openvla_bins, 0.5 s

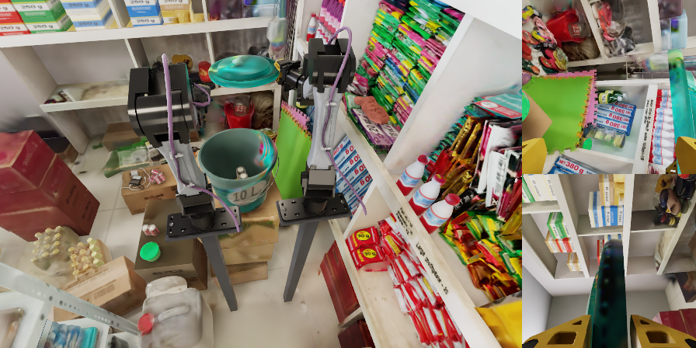R 62 -403 942, -62 -58 53, -4 69 72, 21. L -205 -245 864, 4 -45 89, 22 -87 -45, 80. Camera 638, 0 -65 -76

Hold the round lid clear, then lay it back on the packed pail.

128 128 128 128 128 128 0 117 96 152 162 133 91 220
